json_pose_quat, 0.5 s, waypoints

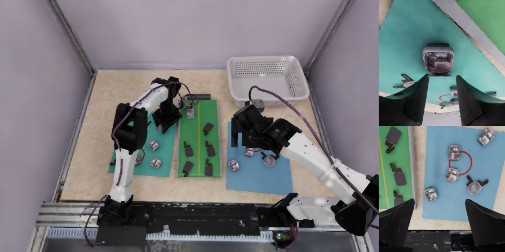R 238 -161 184, 59 -1 -80, 0 -100 1, 87. L 386 185 23, -5 5 -100, -76 -65 1, 44. Camera -157 25 954, 51 3 -86, 1 -100 -3
{"right": {"position": [0.238, -0.161, 0.184], "rotation": [0.006, 0.950, 0.000, 0.313], "gripper": 0.087}, "left": {"position": [0.386, 0.185, 0.023], "rotation": [0.013, -0.908, 0.416, 0.036], "gripper": 0.044}}

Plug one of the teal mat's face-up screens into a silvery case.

{"right": {"position": [0.238, -0.162, 0.184]}, "left": {"position": [0.401, 0.175, 0.048], "rotation": [-0.008, -0.909, 0.416, -0.026]}}
